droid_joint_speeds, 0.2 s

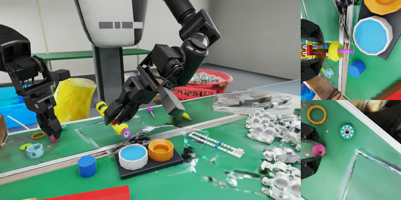R joints 28 -66 19 -122 41 -1 63, 163 -297 23, -9 11 -99, 79 61 0, 27. L joints -45 13 -64 -65 162 35 69, 327 -118 109, -35 -55 -76, 38 -83 42, 33. Camera 835 -222 366, -85 39 -34, 42 91 -2

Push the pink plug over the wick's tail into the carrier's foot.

[0.59, -0.41, -0.36, -0.77, 0.16, 0.55, -0.06, 0.87, 0.00, 0.00, 0.00, 0.00, 0.00, 0.00, 0.00, 0.82]
